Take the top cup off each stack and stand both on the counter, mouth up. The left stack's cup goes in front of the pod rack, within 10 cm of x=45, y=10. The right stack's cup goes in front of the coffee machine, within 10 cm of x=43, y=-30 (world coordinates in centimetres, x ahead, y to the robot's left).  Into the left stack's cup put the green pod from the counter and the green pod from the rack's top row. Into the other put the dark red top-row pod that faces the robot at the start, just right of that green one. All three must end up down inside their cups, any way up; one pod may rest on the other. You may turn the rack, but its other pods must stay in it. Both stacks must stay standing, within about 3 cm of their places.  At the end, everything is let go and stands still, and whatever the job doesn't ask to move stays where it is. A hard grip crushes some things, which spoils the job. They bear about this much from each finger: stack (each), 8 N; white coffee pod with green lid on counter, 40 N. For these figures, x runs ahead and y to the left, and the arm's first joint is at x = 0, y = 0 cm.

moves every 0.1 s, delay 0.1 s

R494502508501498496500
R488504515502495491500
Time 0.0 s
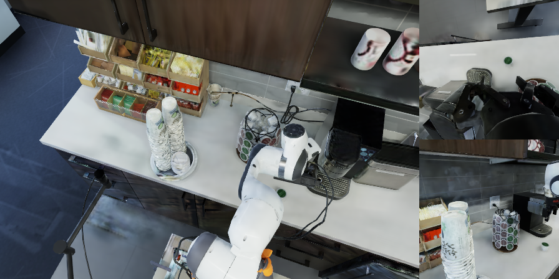C559 R590774372529596496411529537087e510688274

R480507526503492484483
R473509532505490480483
R475507525505492483487
R473505524506491483500
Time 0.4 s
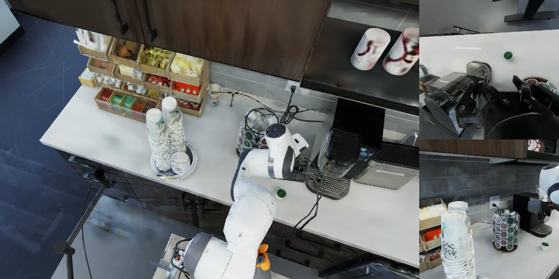C559 R584777381543590501414541530070e508688275

R473502524507490482500
R478499519506492485500
R474499521507491484500
R472497523509490482500
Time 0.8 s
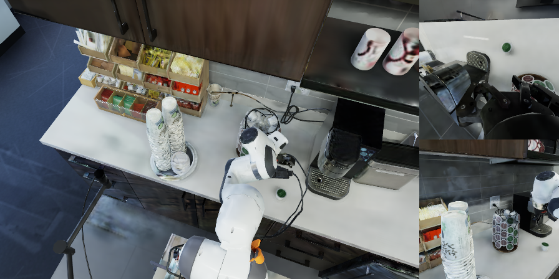C559 R577778389556582510418553524070e506688275

R477497519508492485500
R473495519509491485500
R471492520510490485500
R476490517510491487500
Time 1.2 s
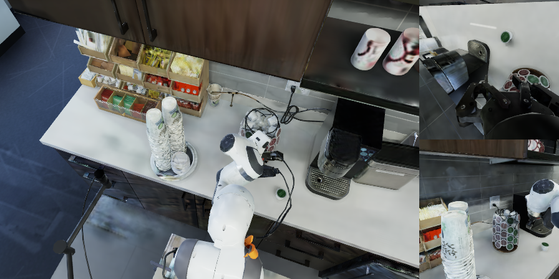C559 R569778397566571523425563520070e503688275

R472488516511490488500
R469484516512489488500
R471483514512489490500
R468479512513488492500
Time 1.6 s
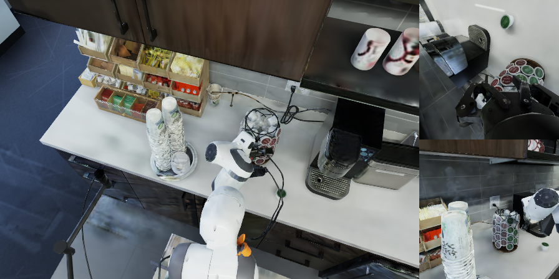C559 R558775404570559539431570519070e499689273

R467476510513487493500
R470476507513487495500
R464471506514485497500
R459466505516482499500
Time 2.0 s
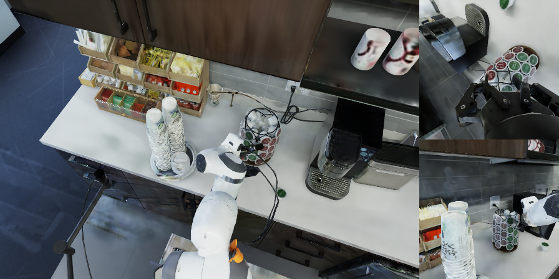C559 R548770408566552554431570517070e495690268

R455460503517480502500
R454457499518480504500
R454455495517480507500
R454454493517480508500
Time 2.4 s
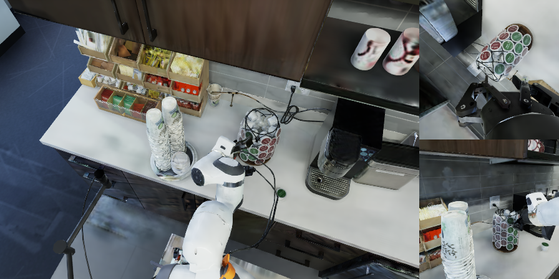C559 R533758412550543576425565513070e492693260

R452451492516480510500
R448448493517480511500
R442443495517480512500
R438441496518480513500
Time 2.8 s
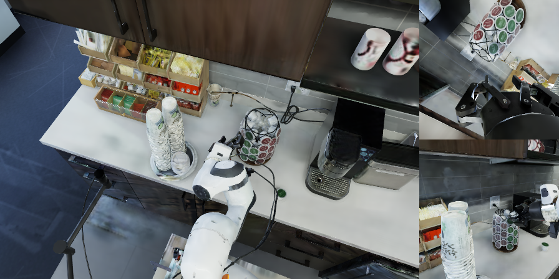C559 R519745409529533590417556506070e495695251

R435441496518481514500
R435441495518483514500
R434442496519486515500
R433444496520487515500
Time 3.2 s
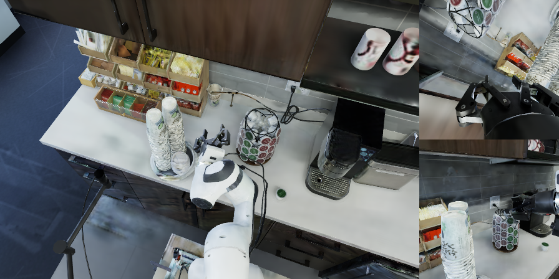C559 R499729408508520598410543498070e511696244

R439453497519490514500
R446462498517492513500
R453469500515493513500
R467478501511495510500
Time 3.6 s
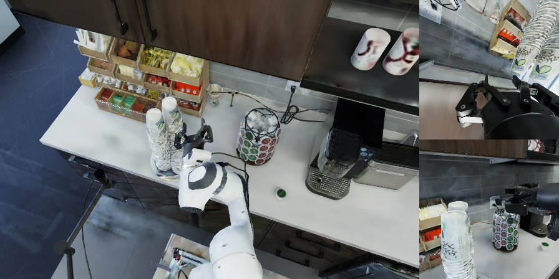C559 R481717407497502600405531496070e522696243

R467484504511496510500
R464488506512497512500
R457490507513497513500
R451496509513496514500
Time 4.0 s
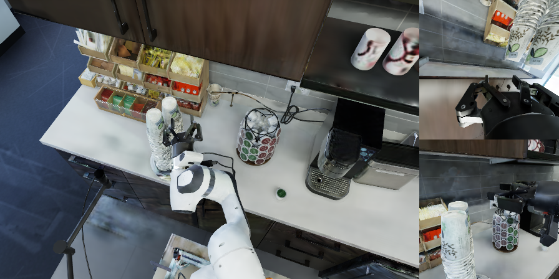C559 R469713408494489599402519496070e526695248

R450500511513496514500
R454502513513497513500
R466502511510498510500
R470503510508498508500
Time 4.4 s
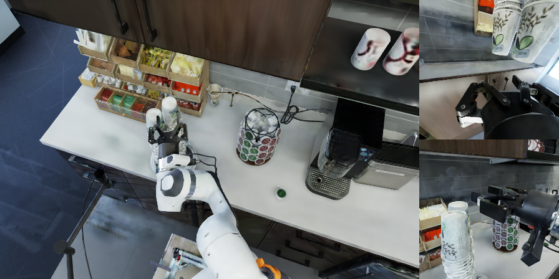C559 R458714410494478597400508495070e524692255

R475501509508498508500
R476499509508499507500
R477498509507499506500
R479498509506499505500
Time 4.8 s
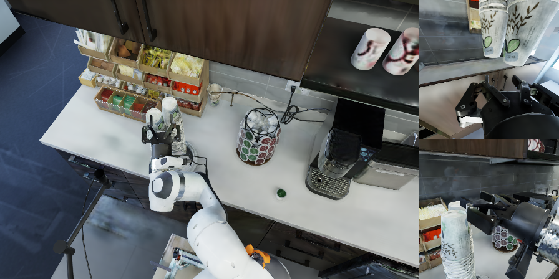C559 R453716412495472596400502495070e521690261

R481498509505499505500
R484497508504499505500
R484497507504499505500
R485497506504499504500
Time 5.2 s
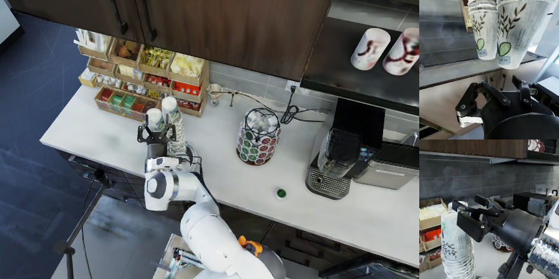C559 R449716414496469595400498495070e518689266

R486497506504499504500
R489496505503499503500
R491496504503499502500
R493495503
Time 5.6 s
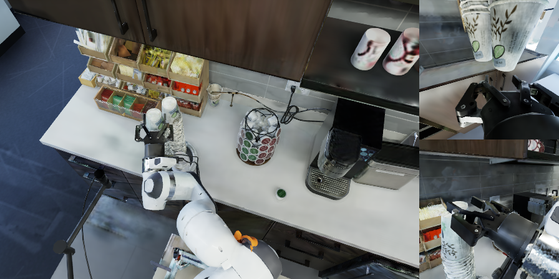C559 R447717414496467594400496494070e517688268

R494494502
R494494502
R494494502
R494495502
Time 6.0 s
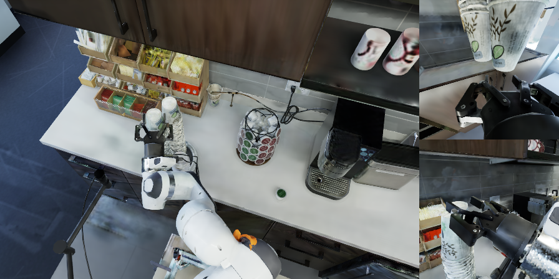C559 R446716415496466594400495494070e516688269

R496497502
R498499501
hold
hold
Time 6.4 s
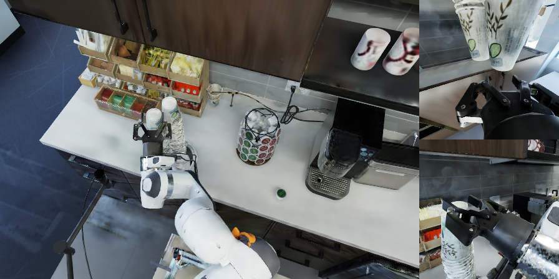C559 R445716415496465594400495494070e515688270

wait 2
R500514497
R499529494
R498533493
R498533505
R499527517
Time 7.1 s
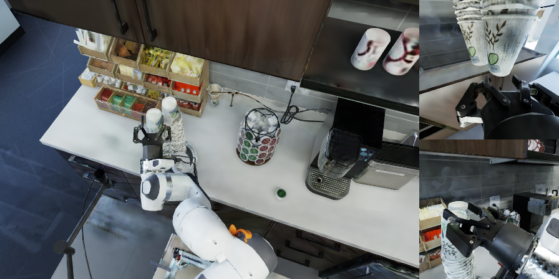C559 R444723415496465594400495493070e514688273

R501517518
R502519517
R503520514
R504521511
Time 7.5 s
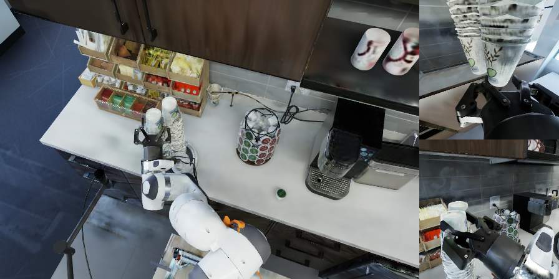C559 R443728418495464593400495493070e511688278

R503521509
R503517508
R504515506
R504512504
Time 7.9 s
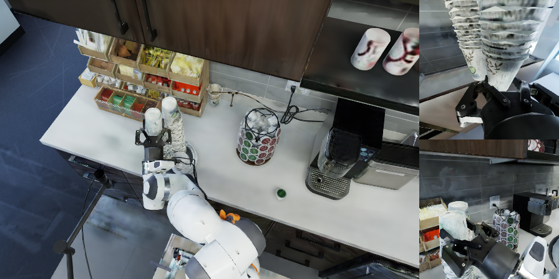C559 R443733420495465593400495493070e508688282

R504512503
R504512502
R503514502
R503514502
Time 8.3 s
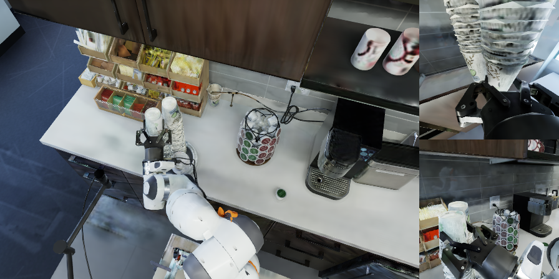C559 R443735420496464593400495493071e507688284

R503514501
R503513501e503500505
R504512501e503500504
R504511501497501500500
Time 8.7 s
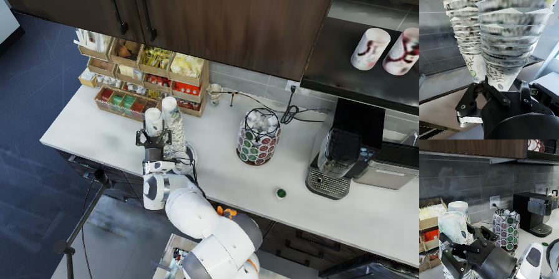C559 R443735421496463593400494493071e507688285

R504511500497501499500
R504511500497501499500
R504510500497501499500
R504510500497501499500
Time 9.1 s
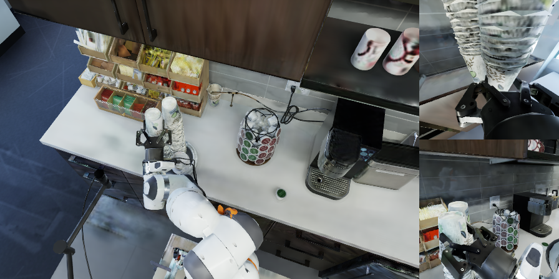C559 R443736421496464593400494493071e508688285

R503509500
R503509500
R503508500
R503508500
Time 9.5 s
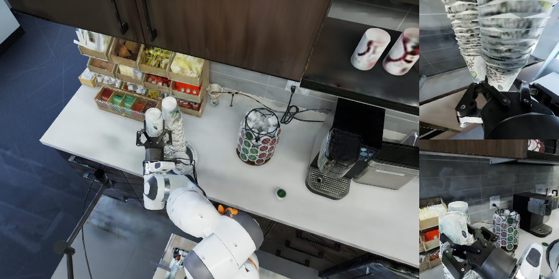C559 R443736421496464593400494493071e508688284

R502508500
R502508500
R502508500
R502508500
R502508500
R502508500
R502508500
R502508500
R501490498
R500473495
R500449494
R501425492
R502429492
R502421491
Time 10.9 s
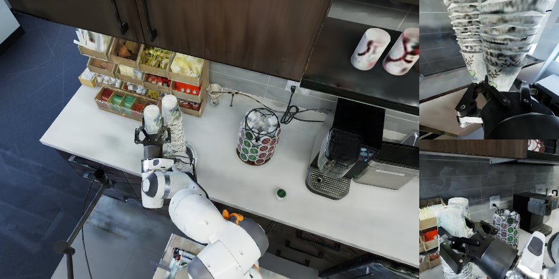C559 R443726420496467594400495494071e512688280

R502419491
R501435493
R501452495
R502470496
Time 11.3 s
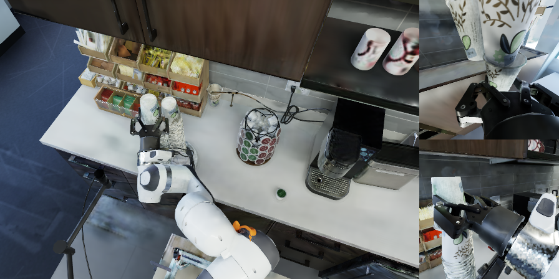C559 R443710419496467594400495493071e516688273

R501481497
R500483498
R500482497
R500483497
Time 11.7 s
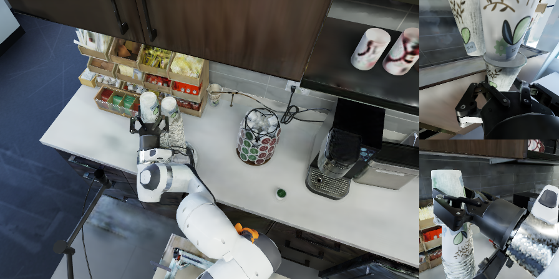C559 R443709419496467594400495494071e517688272

R500487497
R500493498
R500498499
hold
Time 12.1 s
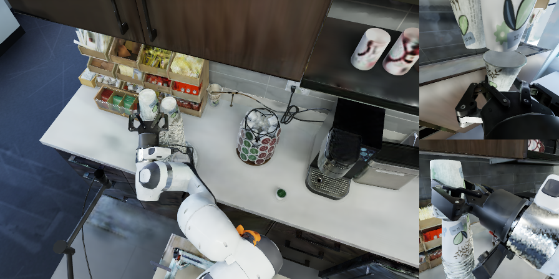C559 R443705418496466594400495494071e518688271

hold
hold
hold
hold
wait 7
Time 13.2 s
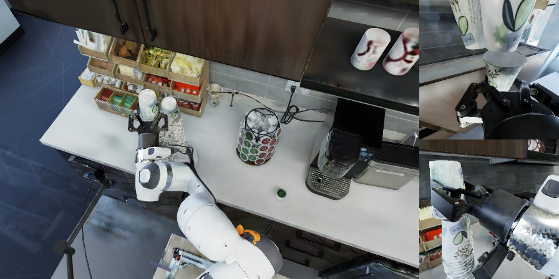C559 R443706418496466594400495494071e518688271

hold
R503496496498501496500
R505492492496501491500
R509487486492502484500
R513481481490503480500
R517479479489503477500
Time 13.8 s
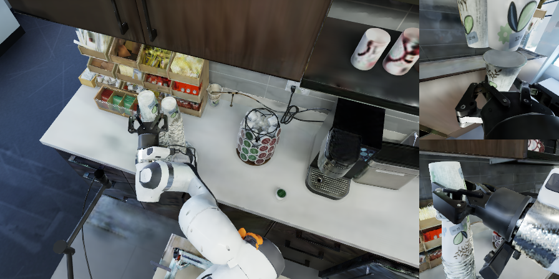C559 R444705416494473596400507496071e520689267

R519481479489503476500
R520489482488503475500
R521496485488503474500
R522504490488502474500
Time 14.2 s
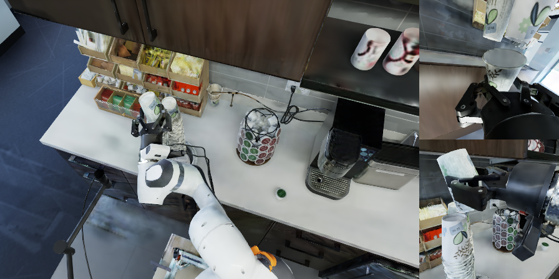C559 R449702410493488599405531497071e524691259

R523510492488502474500
R526518495488502474500
R528524496488502473500
R531532497488501473500
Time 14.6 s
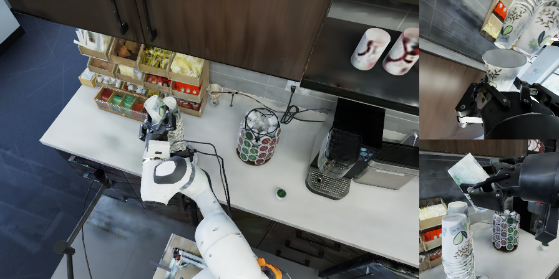C559 R455706409494502600416554494071e524692254

R533537497488501474500
R534541498488501475500
R534543498488501476500
R528534497491501482500
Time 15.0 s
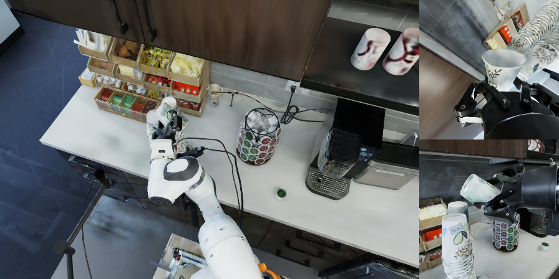C559 R464718410499517599435575486071e523693252

R527534498492500483500
R528536498492500483500
R527534498492500484500
R529537498491500484500
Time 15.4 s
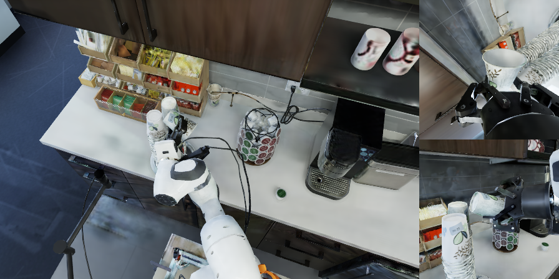C559 R470727410503523597447583482071e522693251

R529539499490500483500
R528538499491500484500
R528541499490500484500
R528542500490500484500
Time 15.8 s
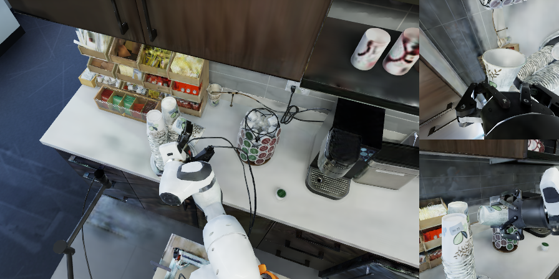C559 R478739410508532595464589473071e521692252

R527542500490500484500e491497505
R528542500490500484500e491497507
R529543500490500483500
R527541499491500484500
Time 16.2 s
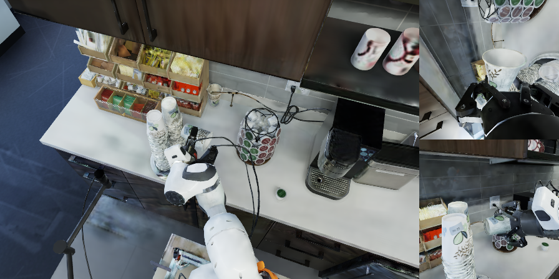C559 R485750410514538592477591466071e519692254

R527542498491500483500
R527542498491501482500
R527539498492501482500
R528538497492501482500
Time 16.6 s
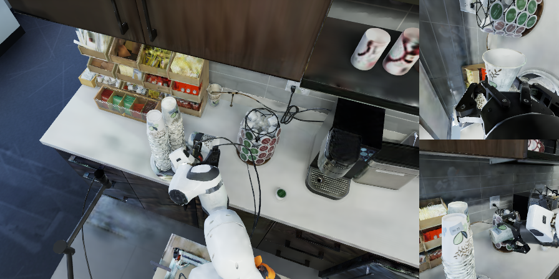C559 R492762410521544587492590456071e517691257

R529538497491500481500
R528535496492500482500
R528536495492500481500
R529537494491500480500
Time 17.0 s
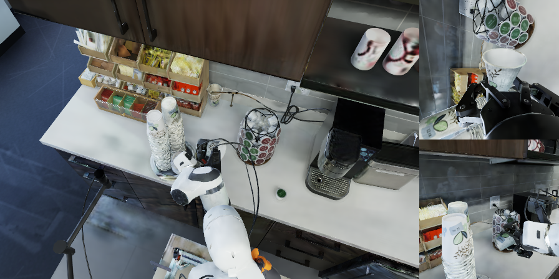C559 R500774408529548583507585448071e516689261

R526533495492501482500
R527533493491501482500
R528534492491500480500
R525529493492500483500
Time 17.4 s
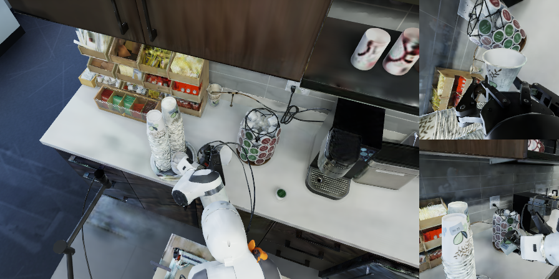C559 R507784406538550578521577440071e514689266

R526531491491500482500
R528531490490500480500
R523525492492500483500
R524527490491500481500
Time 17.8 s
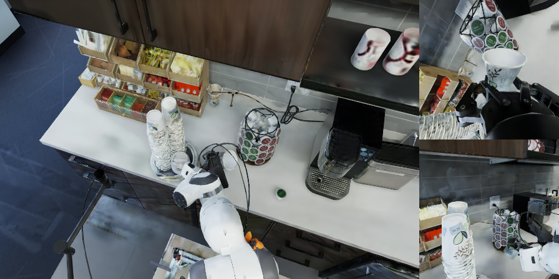C559 R514794403547551572534565432071e512688272

R526528488490500479500
R521521491493500484500
R521523489492500483500
R523524487490500480500
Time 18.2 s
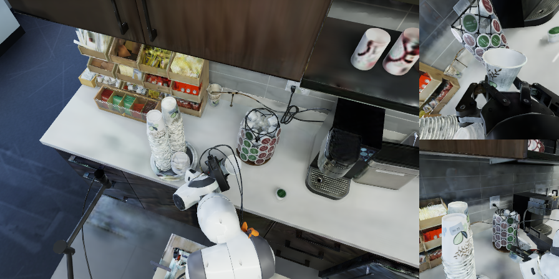C559 R520802399557548566545550426071e511688279

R525526484488500477500
R525528482487501475500
R522528483487501475500
R518526485487501476500
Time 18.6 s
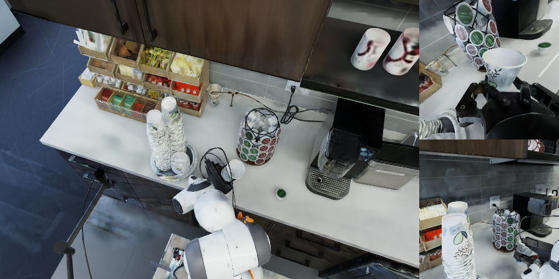C559 R527809394567542561553530421071e509688287

R512519490490501482500
R508517493491501484500
R505514497492501485500
R503512500492501485500
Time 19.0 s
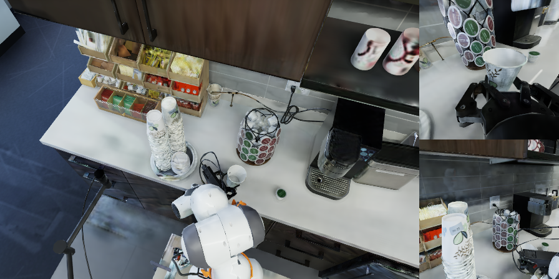C559 R530815390574536556557511418071e507690297

R500509503494501489500
R498508504497501493500
R498507505500501496500
R498506505
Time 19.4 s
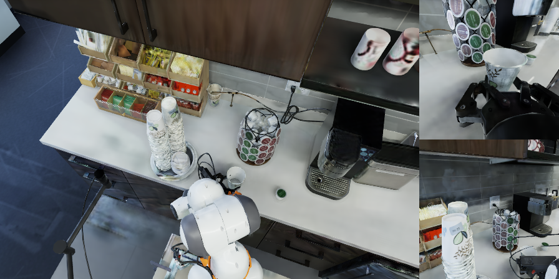C559 R531819390577533554557501418071e506692304

R498506505
R498507505
R497507504
R497506504
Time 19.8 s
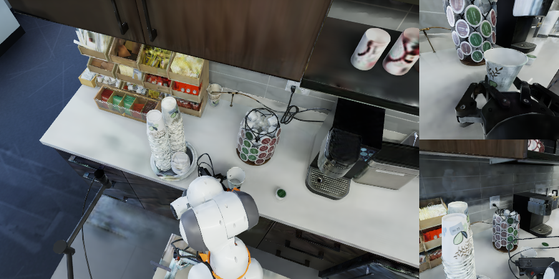C559 R531820390578532553556499417071e505693307

R497505504
R497502504503500501500
R497499505503500501500
R498498504503499500500
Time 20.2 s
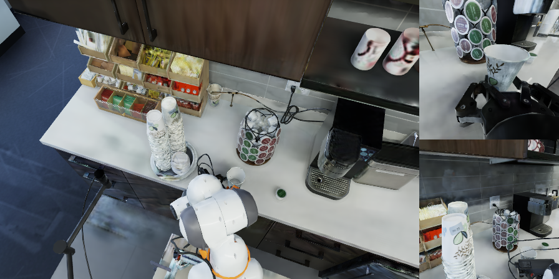C559 R531822390578533553556500417071e505694308

R499498503
R500499502
hold
R502499501
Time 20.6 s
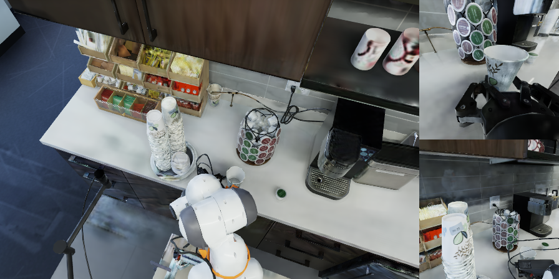C559 R530822391578531554557501418071e505694309

R502499500
hold
hold
hold
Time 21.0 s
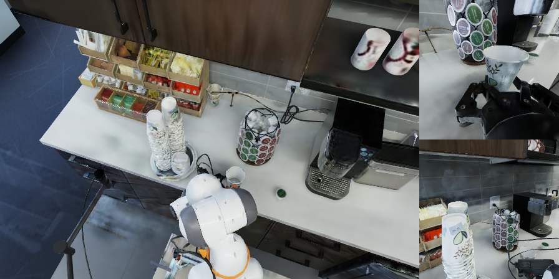C559 R530821391578531554557501418071e505694309

hold
R500500499500500500515
R500500499500500500515
R500500499500500500512
hold
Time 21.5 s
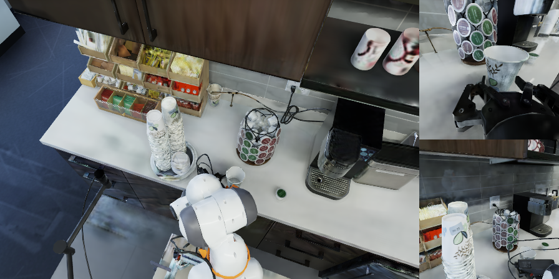C559 R530821391578531554557501418086e505694309

hold
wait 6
R490496492
R479492485
R469477477
